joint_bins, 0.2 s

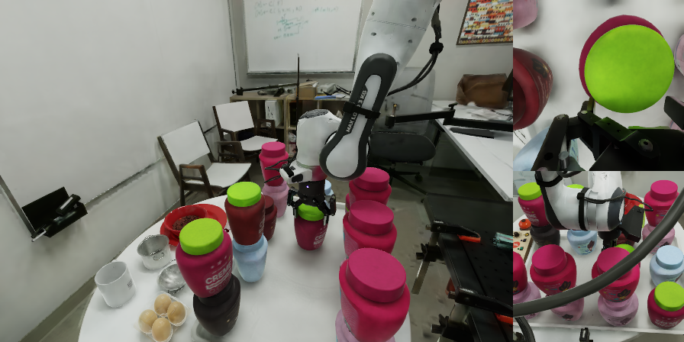R joints -23 41 3 -126 -13 166 -86, 497 -154 131, -1 1 -100, -98 18 1, 83. Camera 444 474 638, 29 -84 -46, -95 -30 -6

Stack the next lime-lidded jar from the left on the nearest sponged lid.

128 128 128 128 127 128 129 255
